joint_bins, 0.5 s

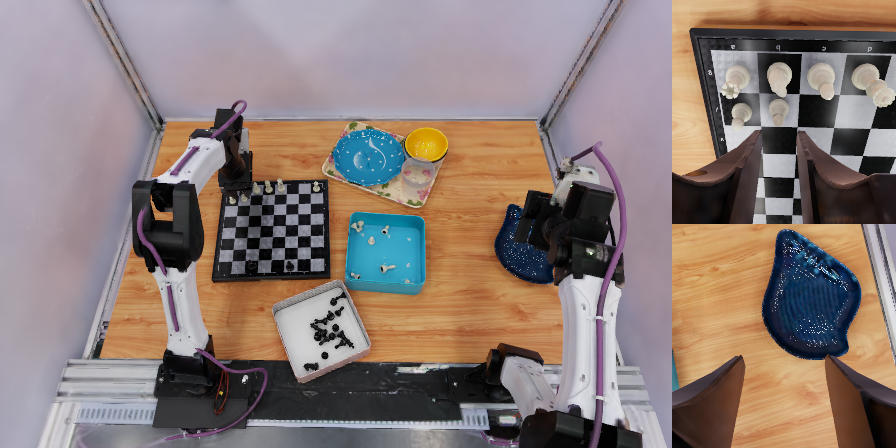R joints -15 52 56 -44 0 0, 254 -369 221, 74 -18 -65, -24 -97 0, 60. L joints -4 120 96 -46 -3 -7, 451 275 58, 33 3 -94, 6 -100 -1, 25. Camera -169 11 958, 51 2 -86, 2 -100 -2

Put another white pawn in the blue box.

128 128 128 128 128 128 177 128 130 129 129 128 128 75
